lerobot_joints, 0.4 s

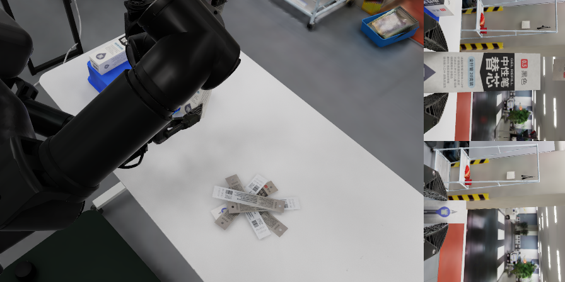R joints -131 -15 136 -120 -121 -44 -69, 594 16 458, 99 9 -14, 9 -100 -2, 33. L joints -21 23 -68 -99 28 -5 66, 496 8 147, 100 2 -9, 2 -100 2, 55. Camera -43 -610 1064, 42 43 -80, 72 -69 1
{"right_j1.pos": -131.3, "right_j2.pos": -14.8, "right_j3.pos": 136.4, "right_j4.pos": -120.3, "right_j5.pos": -121.3, "right_j6.pos": -44.0, "right_j7.pos": -68.8, "right_grip.pos": 35, "left_j1.pos": -20.9, "left_j2.pos": 23.4, "left_j3.pos": -67.9, "left_j4.pos": -98.6, "left_j5.pos": 27.8, "left_j6.pos": -4.7, "left_j7.pos": 66.0, "left_grip.pos": 58}

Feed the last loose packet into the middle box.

{"right_j1.pos": -122.0, "right_j2.pos": -12.9, "right_j3.pos": 140.1, "right_j4.pos": -120.6, "right_j5.pos": -107.9, "right_j6.pos": -49.6, "right_j7.pos": -77.9, "right_grip.pos": 30, "left_j1.pos": -20.9, "left_j2.pos": 23.4, "left_j3.pos": -67.9, "left_j4.pos": -98.6, "left_j5.pos": 27.8, "left_j6.pos": -4.7, "left_j7.pos": 66.0, "left_grip.pos": 51}
